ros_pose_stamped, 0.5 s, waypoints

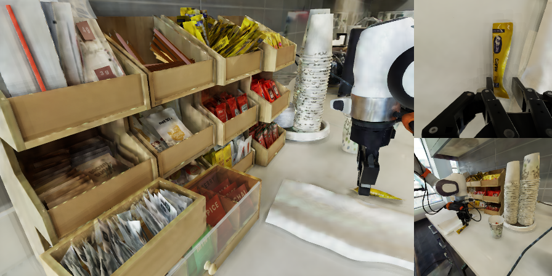R 423 -93 24, -9 -1 -100, -23 97 1, 33. Camera 410 501 375, 56 -71 -42, -79 -61 -2
pose: {position: {x: 0.4229, y: -0.0927, z: 0.0245}, orientation: {x: 0.116, y: -0.992, z: 0.001, w: 0.046}}
gripper: {position: 0.0327}

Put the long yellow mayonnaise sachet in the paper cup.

pose: {position: {x: 0.4187, y: -0.0968, z: 0.0141}, orientation: {x: 0.122, y: -0.992, z: 0.003, w: 0.036}}
gripper: {position: 0.0033}
